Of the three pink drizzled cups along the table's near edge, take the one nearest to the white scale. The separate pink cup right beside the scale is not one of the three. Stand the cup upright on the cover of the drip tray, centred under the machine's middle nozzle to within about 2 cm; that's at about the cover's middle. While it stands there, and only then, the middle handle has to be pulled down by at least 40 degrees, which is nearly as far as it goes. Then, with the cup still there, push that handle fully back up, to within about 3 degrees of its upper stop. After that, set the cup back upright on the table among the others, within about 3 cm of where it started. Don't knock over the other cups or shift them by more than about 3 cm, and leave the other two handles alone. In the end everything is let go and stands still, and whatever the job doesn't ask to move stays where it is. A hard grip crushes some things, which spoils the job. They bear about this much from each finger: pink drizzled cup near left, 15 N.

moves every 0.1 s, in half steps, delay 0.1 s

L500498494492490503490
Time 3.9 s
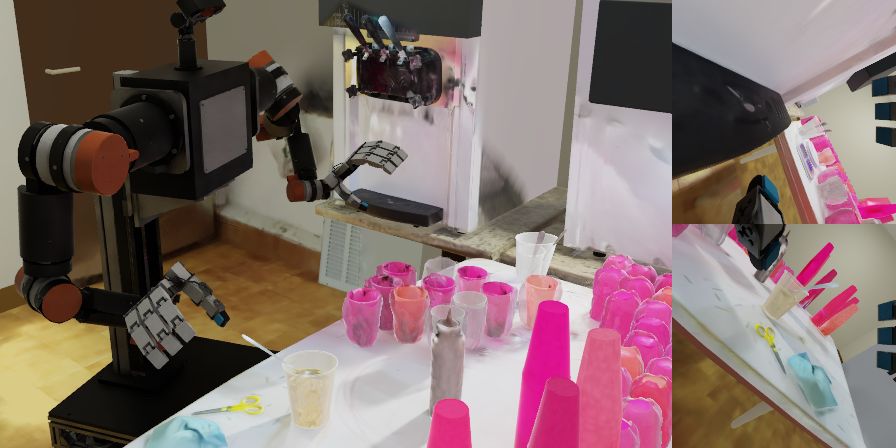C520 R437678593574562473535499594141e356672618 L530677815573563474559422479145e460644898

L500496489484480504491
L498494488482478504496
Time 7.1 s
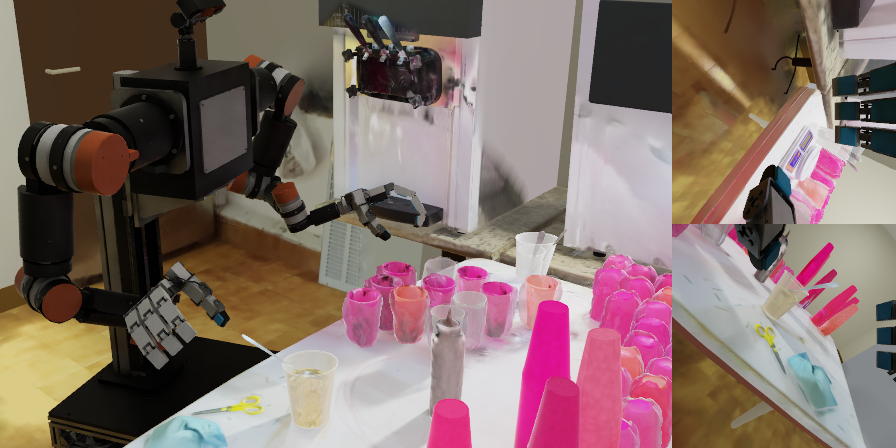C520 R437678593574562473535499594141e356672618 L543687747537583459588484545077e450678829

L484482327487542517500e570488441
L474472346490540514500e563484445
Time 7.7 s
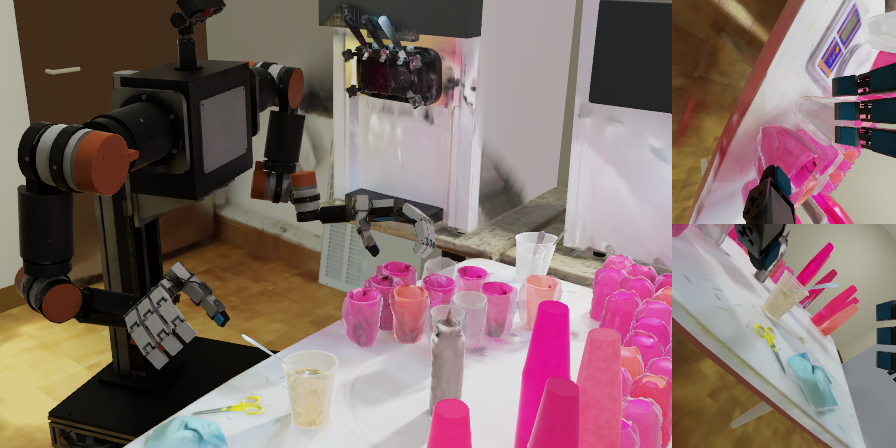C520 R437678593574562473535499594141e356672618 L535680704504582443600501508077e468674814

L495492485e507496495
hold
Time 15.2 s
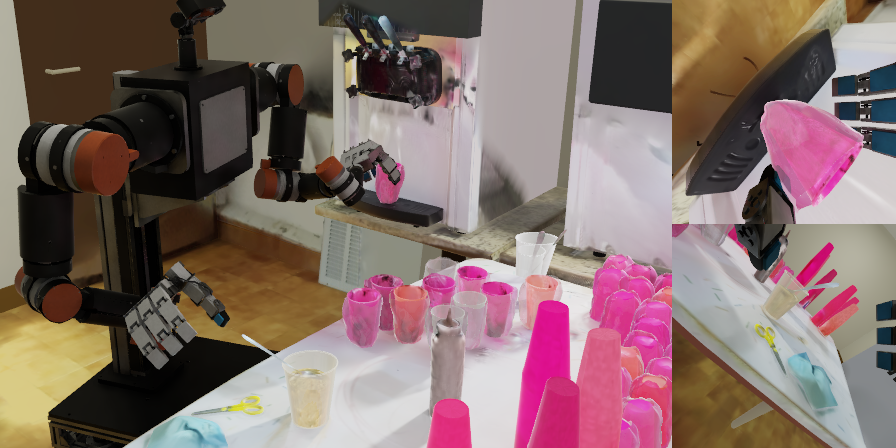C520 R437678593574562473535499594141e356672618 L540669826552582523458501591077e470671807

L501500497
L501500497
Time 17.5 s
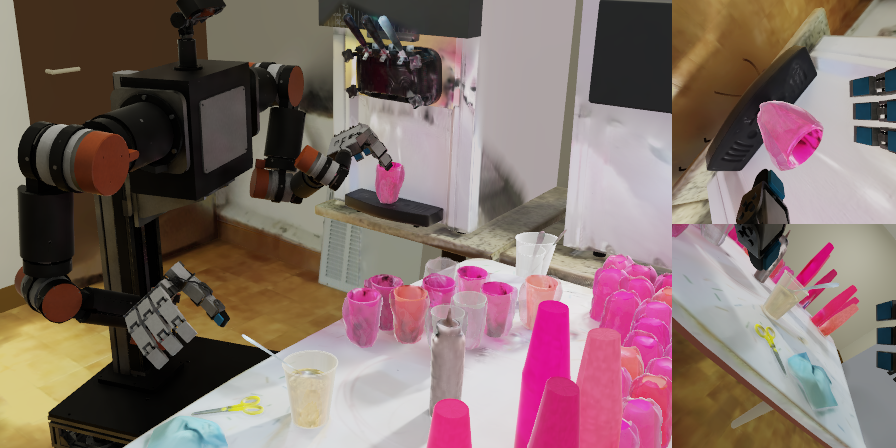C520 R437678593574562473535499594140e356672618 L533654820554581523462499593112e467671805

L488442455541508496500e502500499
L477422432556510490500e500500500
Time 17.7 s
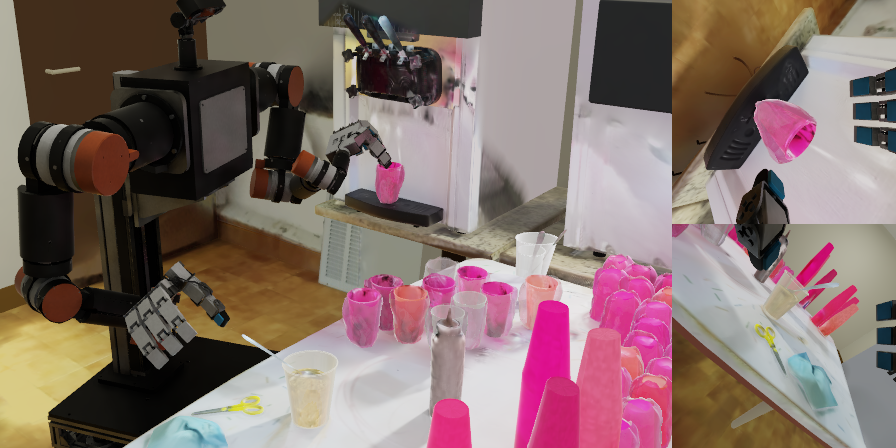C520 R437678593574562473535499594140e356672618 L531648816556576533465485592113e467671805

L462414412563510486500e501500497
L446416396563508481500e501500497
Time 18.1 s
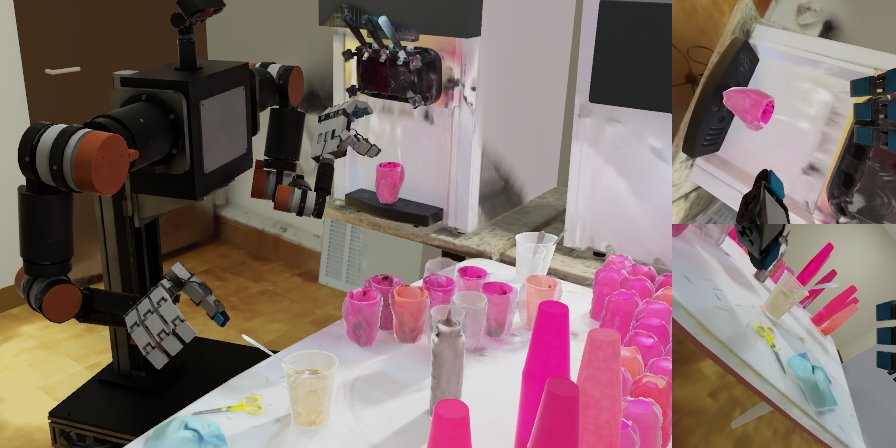C520 R437678593574562473535499594140e356672618 L521632797565549558466451580113e468671805

L432464423539506478500e499500498
L458482454522504486500e499500498
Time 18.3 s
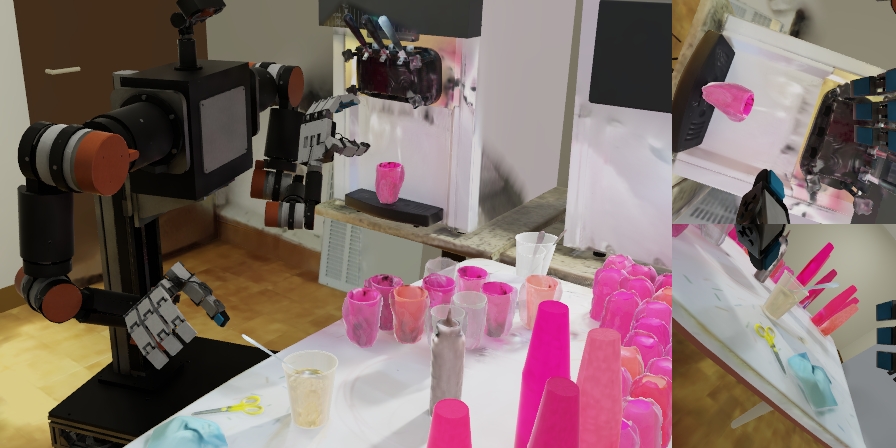C520 R437678593574562473535499594140e356672618 L511625785572528564461439569113e468671805

L486494484507500495500e499500498
hold
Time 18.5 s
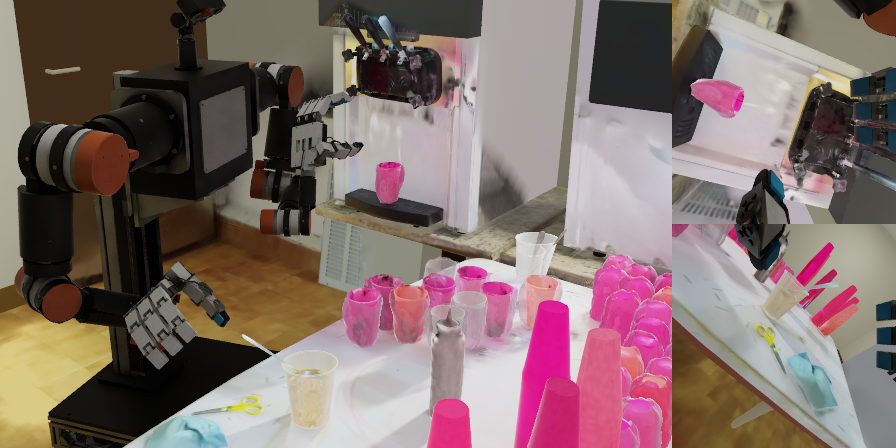C520 R437678593574562473535499594140e356672618 L510625783572524565460438568113e468671805

hold
hold
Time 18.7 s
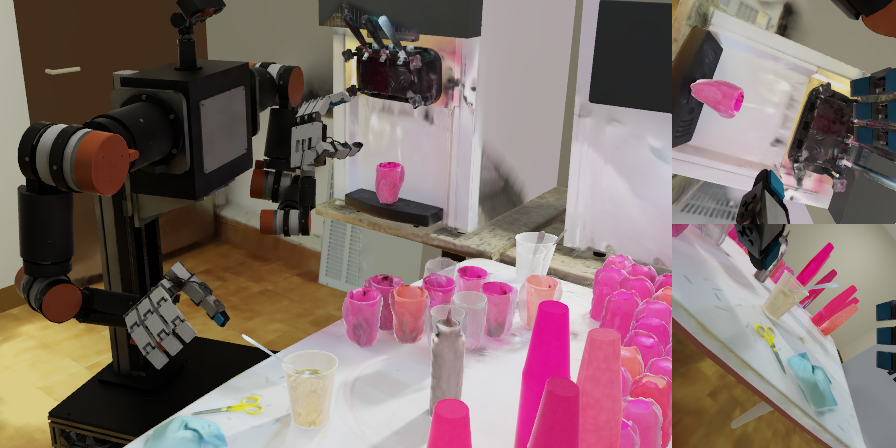C520 R437678593574562473535499594140e356672618 L510625783572524565460438568113e468671804

hold
L504486501501500496500e509498501
L515450499502496489500e532490499
L526404501503492480500e557480494
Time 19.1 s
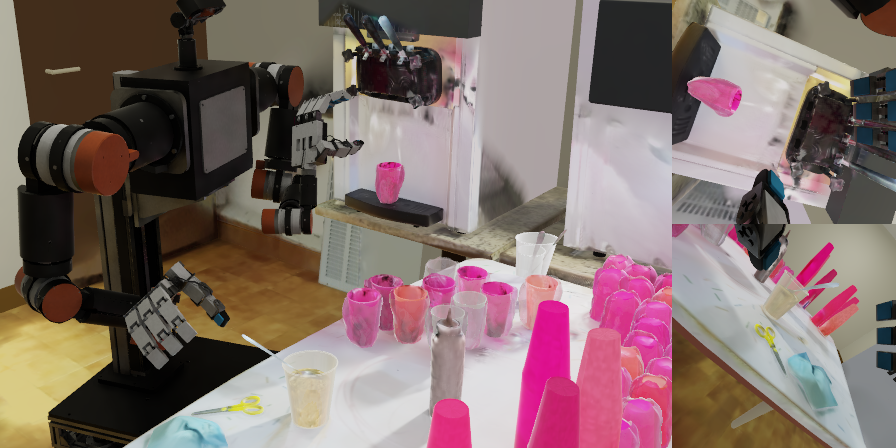C520 R437678593574562473535499594140e356672618 L511619783572521566457439566113e471670804

L528362507504488469500e580466492
L521332516502482463500e597452491
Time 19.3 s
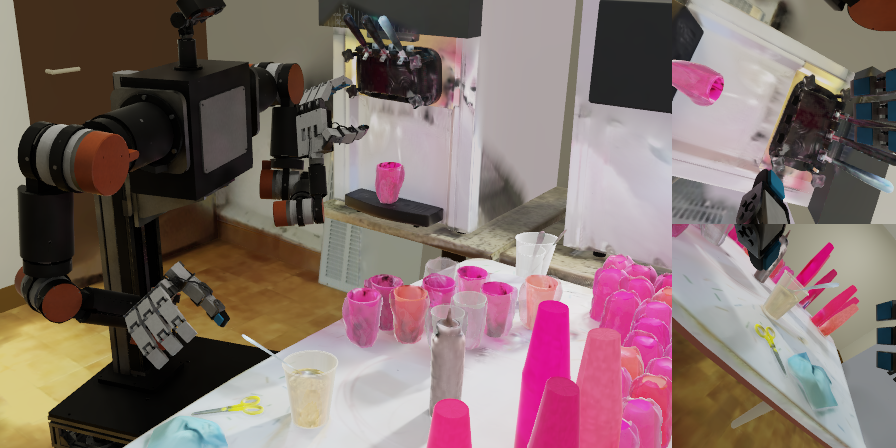C520 R437678593574562473535499594140e356672618 L513609783572514568450442564114e477668804

L505314526501480461500e601438491
L486306537499480462500e600428494
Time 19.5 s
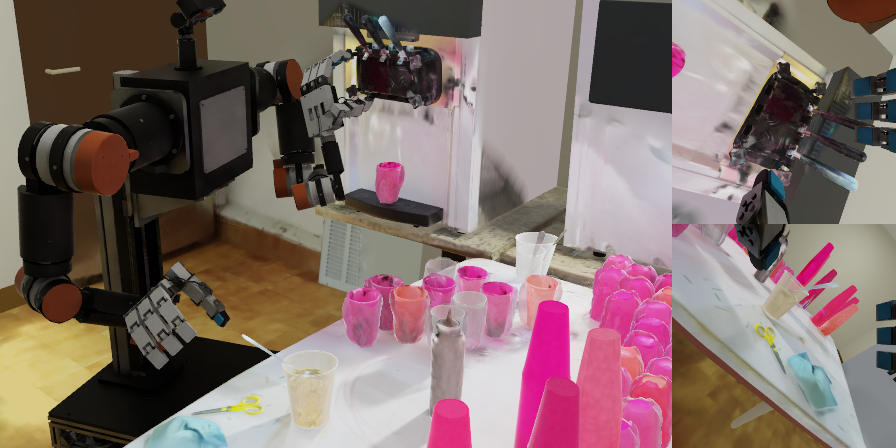C520 R437678593574562473535499594140e356672618 L515584786566500575435451558114e490660803

L466316546497480463500e592420495
L451336554494480466500e580420497
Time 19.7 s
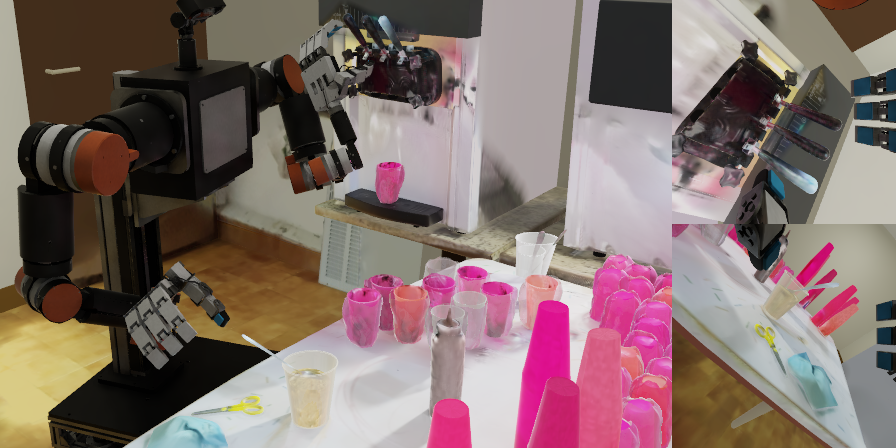C520 R437678593574562473535499594140e356672618 L512563791560492580424462553114e500652802

L446366551494482472500e563426498
L452402543496488478500e546442503
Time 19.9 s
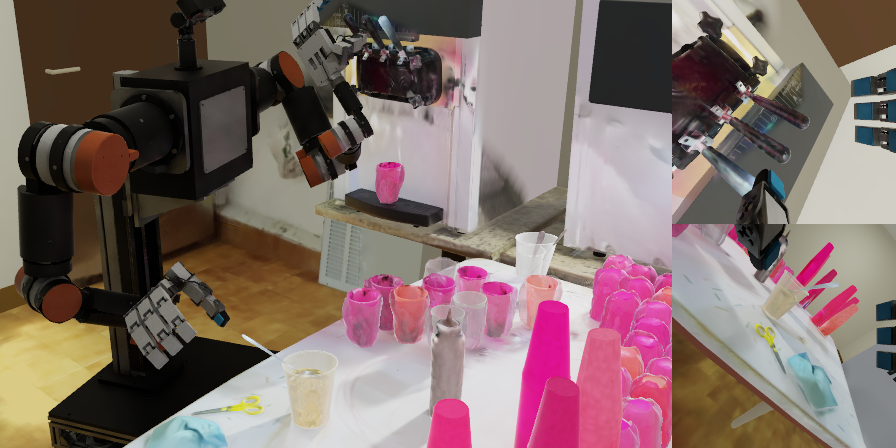C520 R437678593574562473535499594140e356672618 L506548796553487584417471548114e507644802

L469444526496492489500e526464501
L489482510e508486499
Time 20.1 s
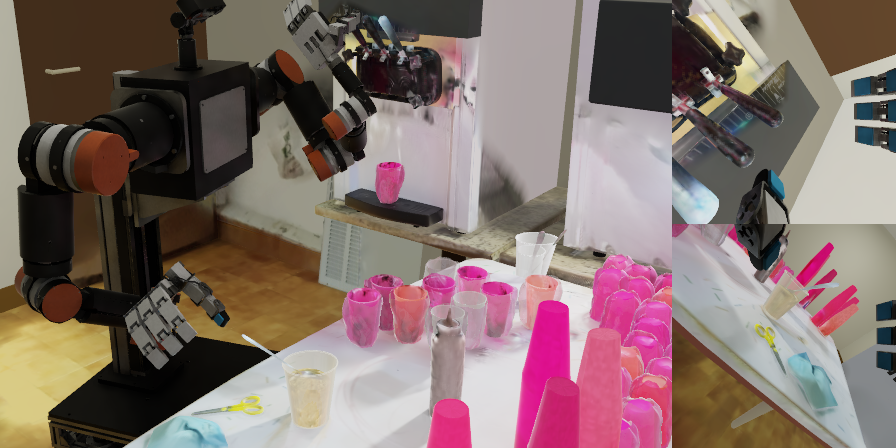C520 R437678593574562473535499594140e356672618 L503542799550486586415475546114e510640802

L499496503
hold
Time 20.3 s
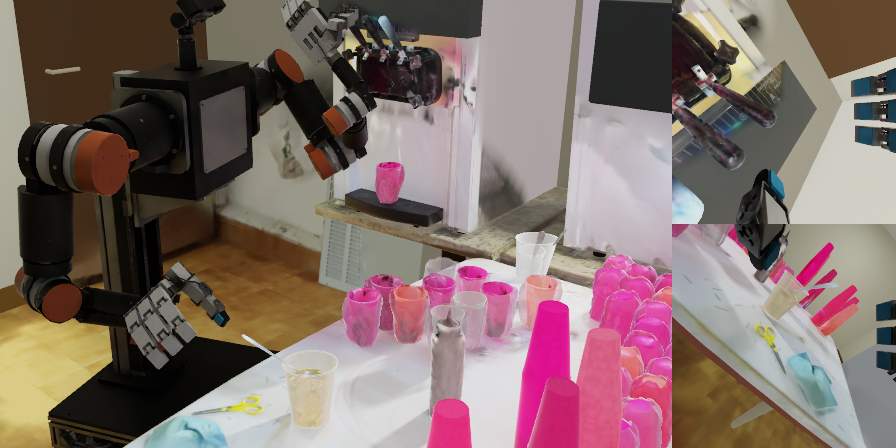C520 R437678593574562473535499594140e356672618 L502541800549486586414476545114e511639802

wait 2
L507496508
L514492516
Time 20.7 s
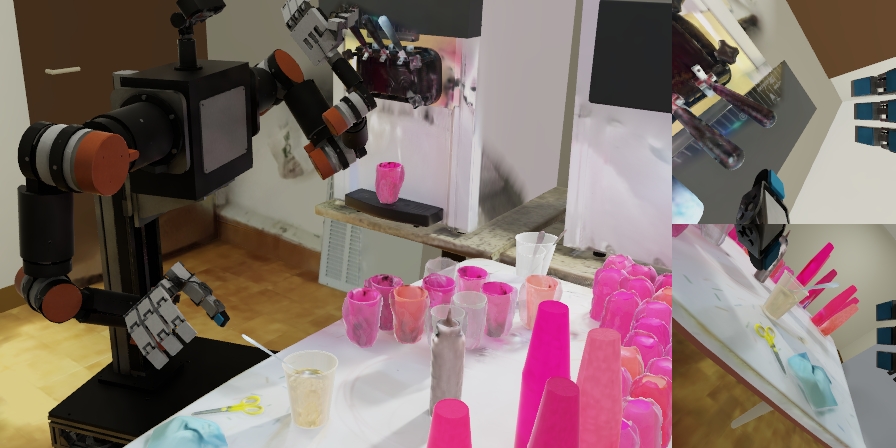C520 R437678593574562473535499594140e356672618 L503540800549486586414476545114e511639803

L515492518
L516492520e520488527
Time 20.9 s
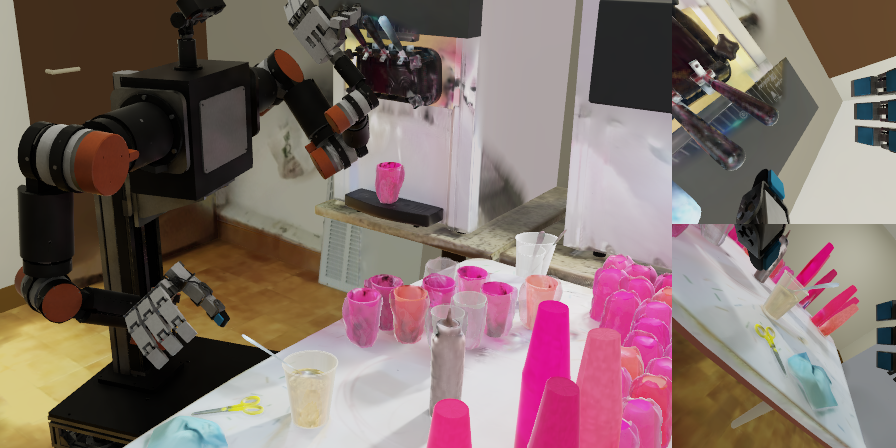C520 R437678593574562473535499594140e356672618 L504540802549486586414476545114e512638804

L516496522e522488530
L514498521
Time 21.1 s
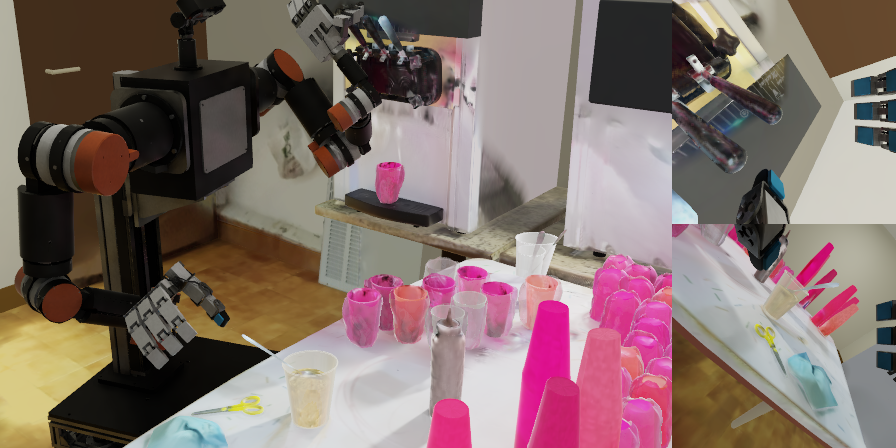C520 R437678593574562473535499594140e356672618 L506539804549487586414476545114e514637807

L516498520
L516500520
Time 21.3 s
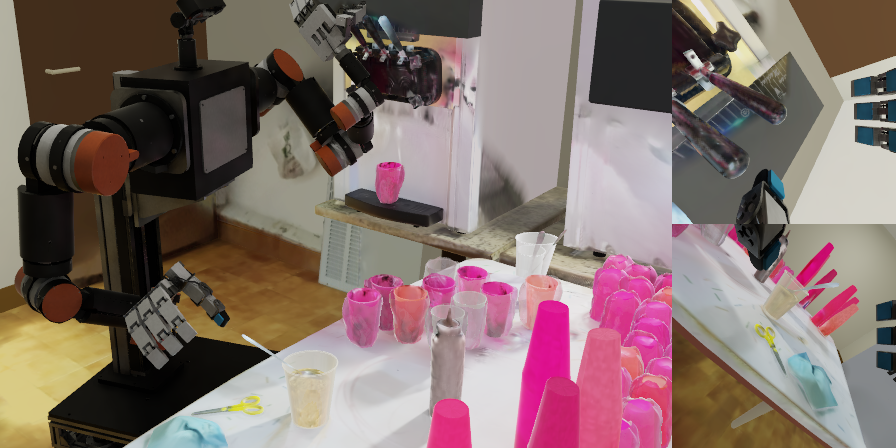C520 R437678593574562473535499594140e356672618 L508539807549486586414476545114e515637810

L516500520
L518500519
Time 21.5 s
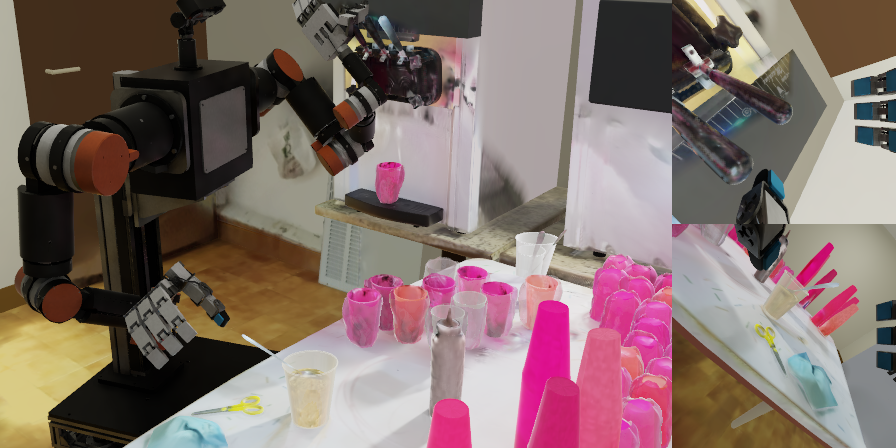C520 R437678593574562473535499594140e356672618 L510539809549486586414476545114e516637811

L511510513
L505522509
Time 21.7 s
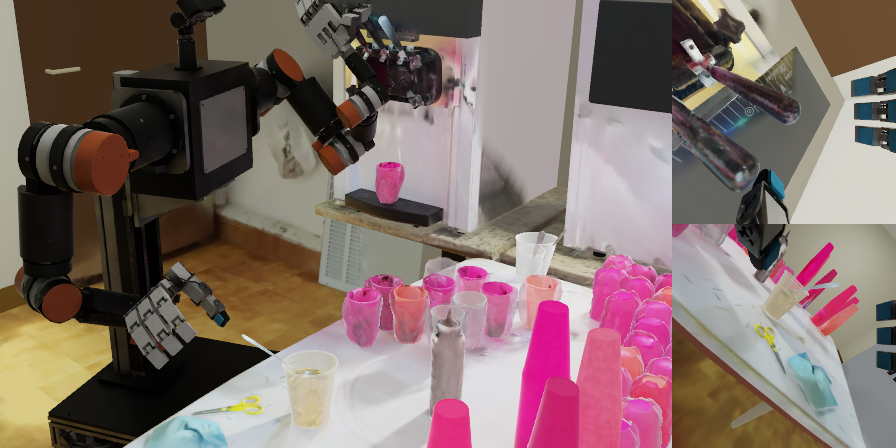C520 R437678593574562473535499594140e356672618 L511540811549486586414476545114e516638813

L503526503
L503526501
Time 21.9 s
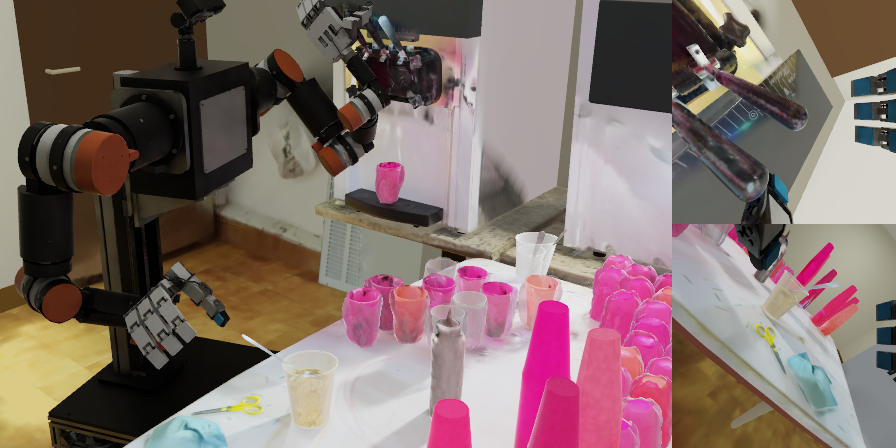C520 R437678593574562473535499594140e356672618 L512542811549486586414476545114e516639814

L497524497
L493524492
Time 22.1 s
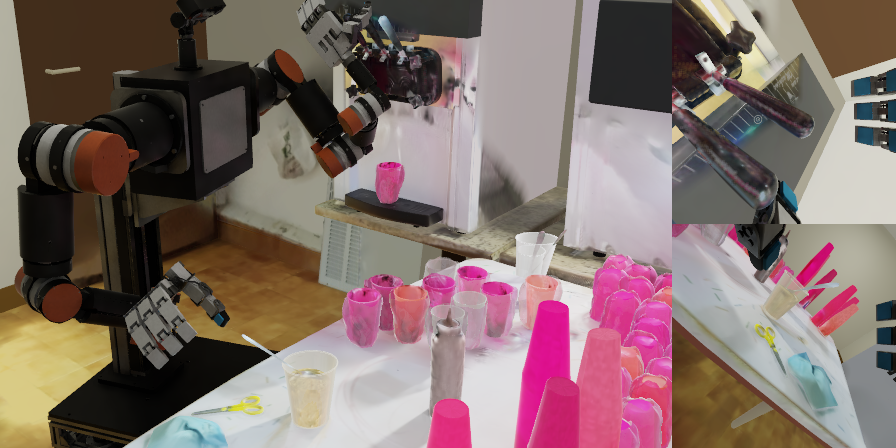C520 R437678593574562473535499594140e356672618 L512544811549486586414476545113e515640814

L492524490
L492524490
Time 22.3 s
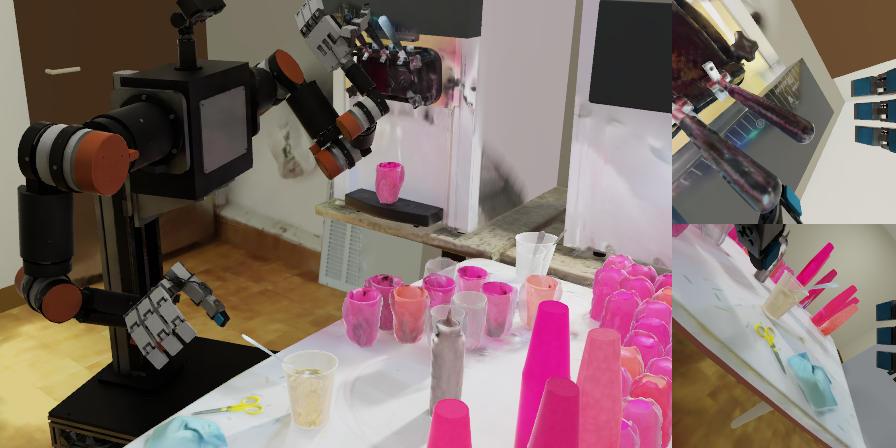C520 R437678593574562473535499594140e356672618 L510547810549486586414476545113e514642814

L495524491
L495526491
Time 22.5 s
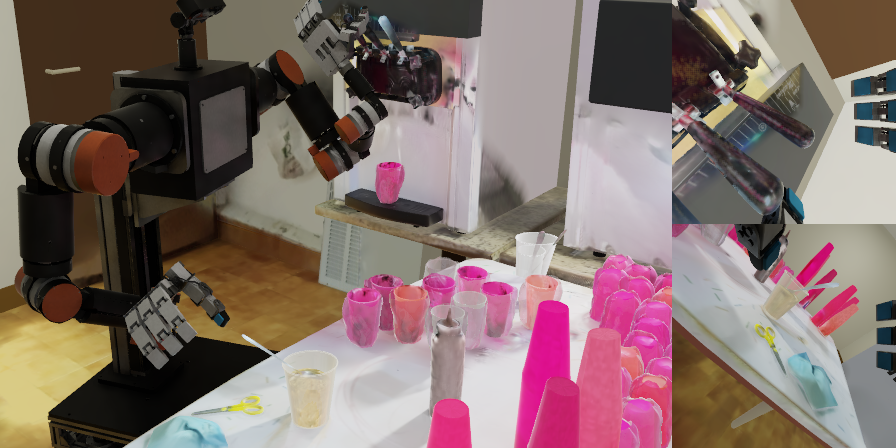C520 R437678593574562473535499594140e356672618 L510550809549486586414476545113e513644814

L493526492
L495524491
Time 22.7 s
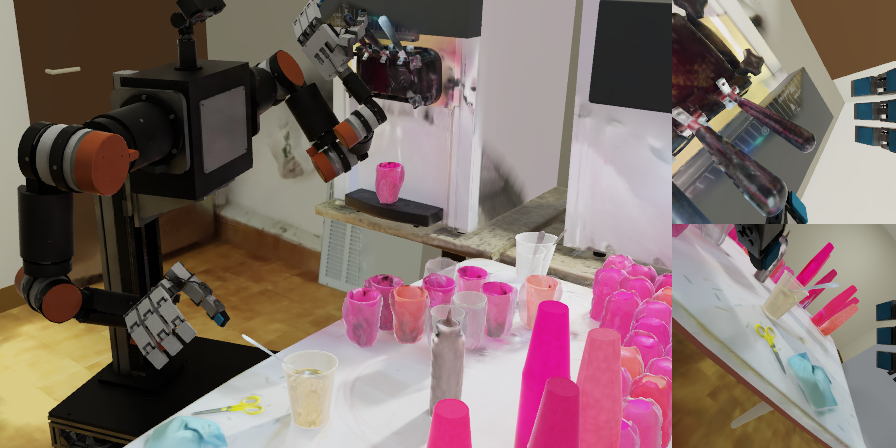C520 R437678593574562473535499594140e356672618 L509552808549486586414476545113e512645814

L495524493
L496526495
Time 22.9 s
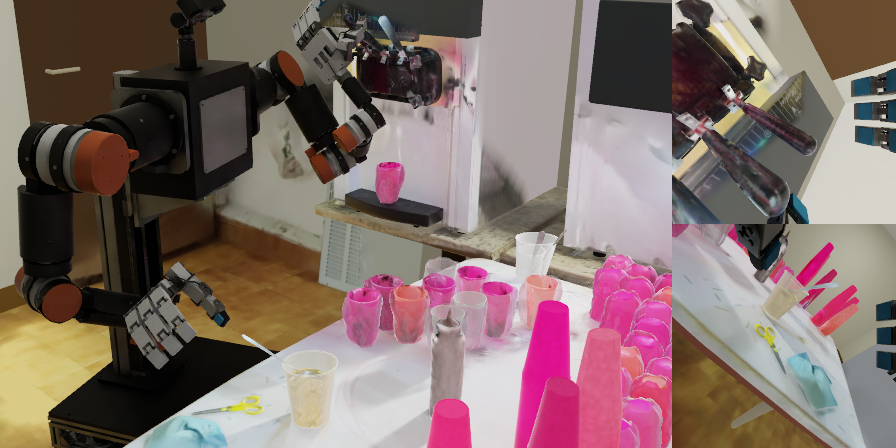C520 R437678593574562473535499594140e356672618 L508555807549486586414476545113e511646814

L496528495
L496528495
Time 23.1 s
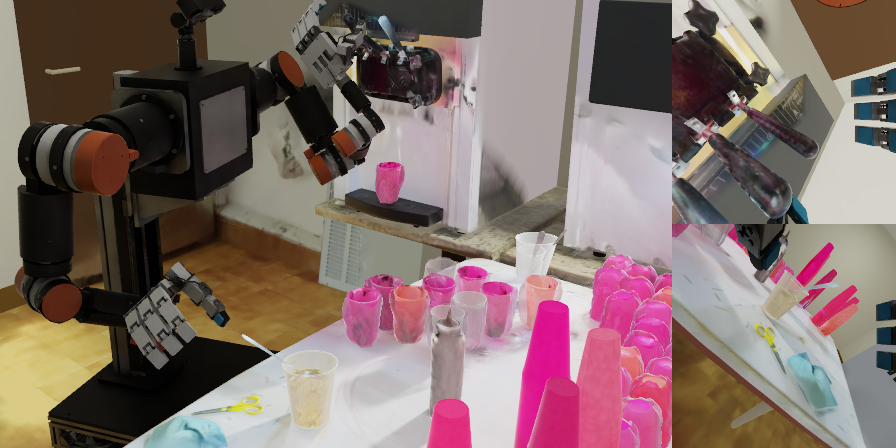C520 R437678593574562473535499594140e356672618 L508558806549485586414476545114e510648814

L497528497
L497526497
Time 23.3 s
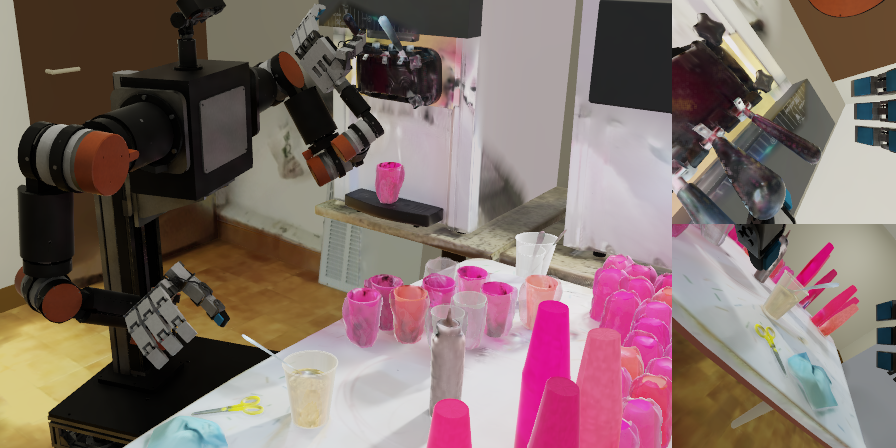C520 R437678593574562473535499594140e356672618 L507561806549486586414476545115e509649815

L497524497e482518498
L499524498e482518496
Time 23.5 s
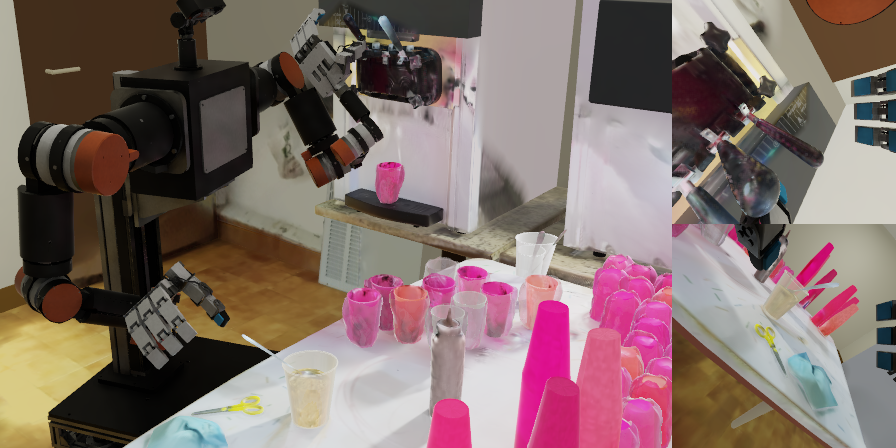C520 R437678593574562473535499594140e356672618 L507563805549486586414476545115e507651815

L500516500
L500510500
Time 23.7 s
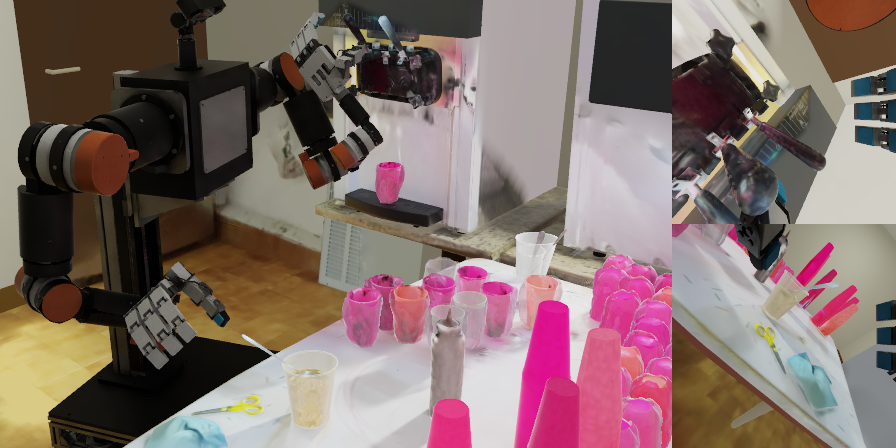C520 R437678593574562473535499594140e356672618 L507566805549486586414476545115e506652814

L500512500
L500508500
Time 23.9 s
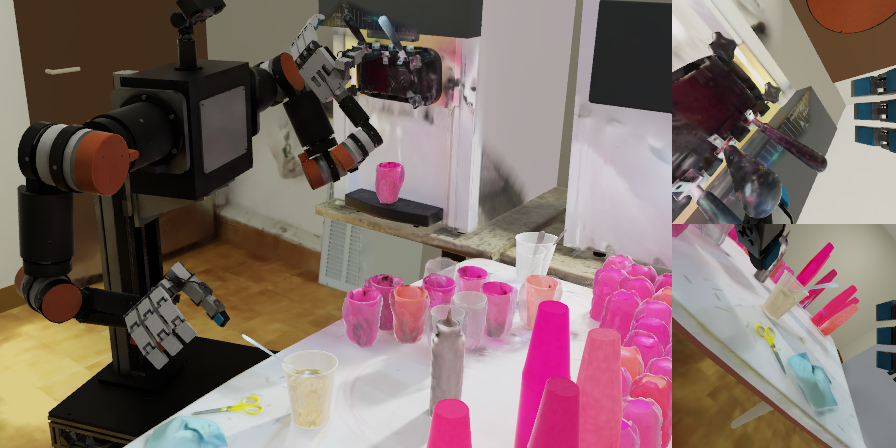C520 R437678593574562473535499594140e356672618 L507567805549486586414476545115e505653815

hold
L496496495
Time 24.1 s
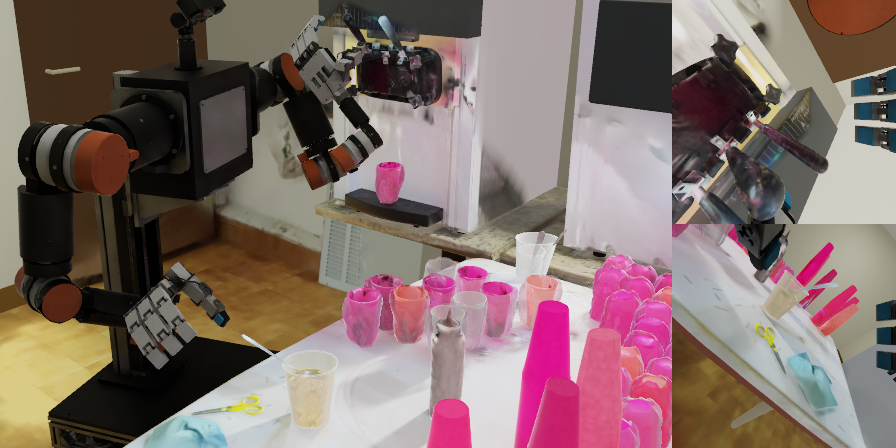C520 R437678593574562473535499594140e356672618 L507567805549486586414476545115e505653815

L490490489
L489488487
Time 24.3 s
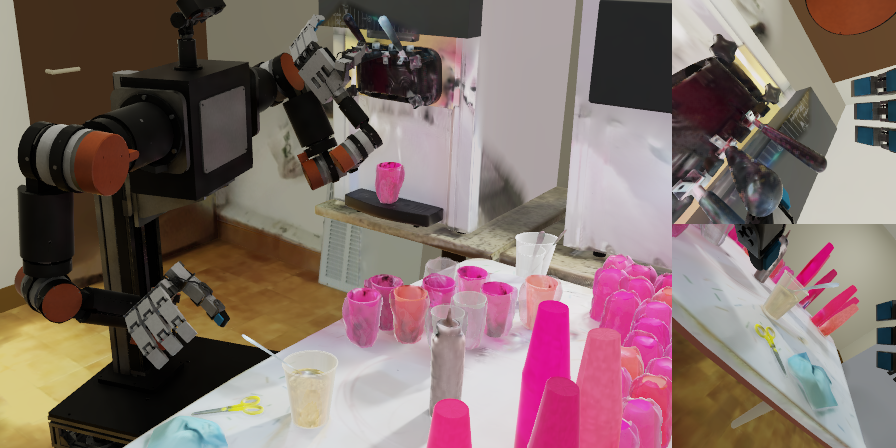C520 R437678593574562473535499594140e356672618 L506566804549486586414476545116e505653814

L489488487
L489486487
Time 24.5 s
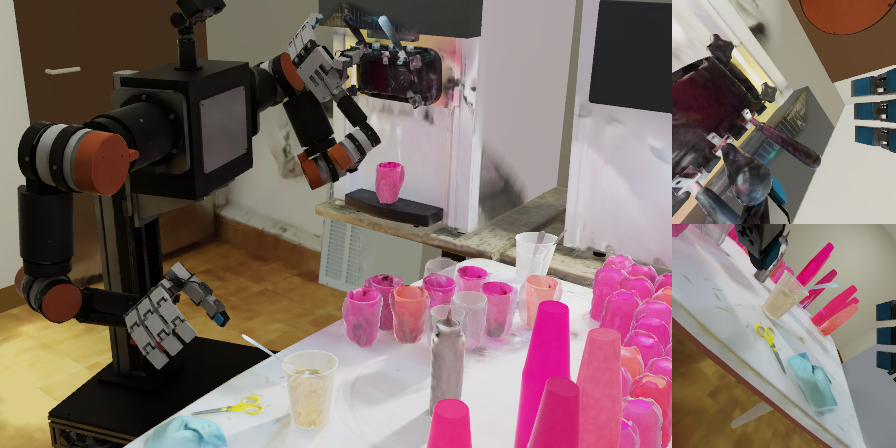C520 R437678593574562473535499594140e356672618 L505565803549486586414476545115e505652812

L490486489
L490488489
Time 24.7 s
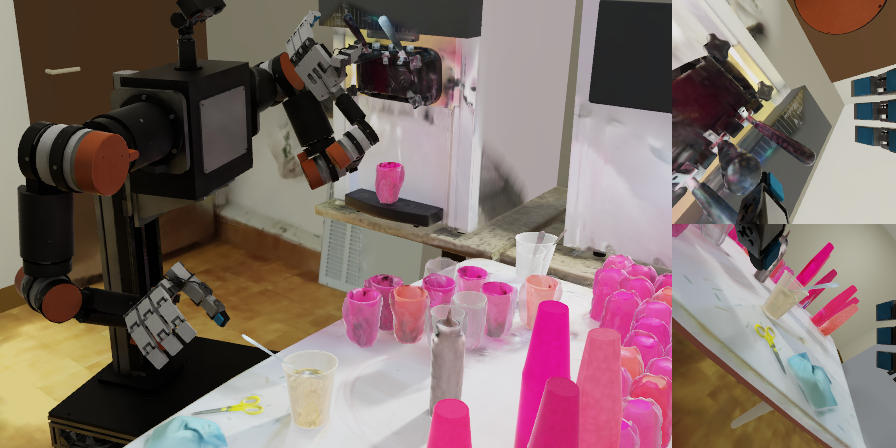C520 R437678593574562473535499594140e356672618 L504564802549486586414476545115e505652811

L489488487
L494492494
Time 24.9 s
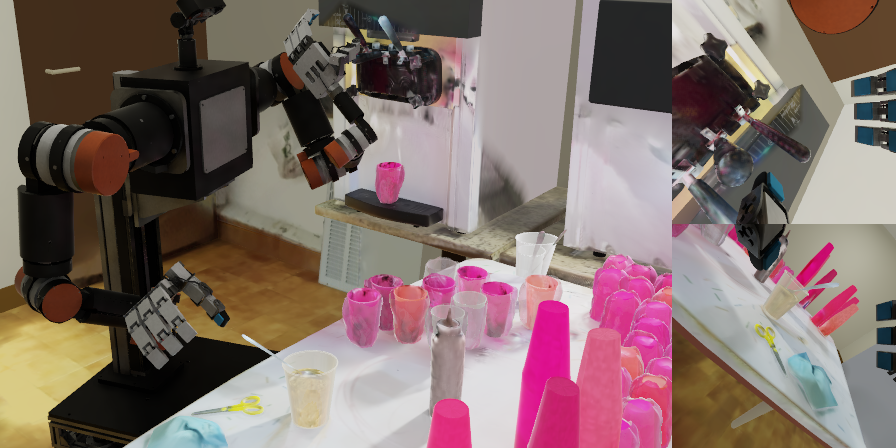C520 R437678593574562473535499594140e356672618 L502562800549486586414476545115e505651809

L499498498
hold
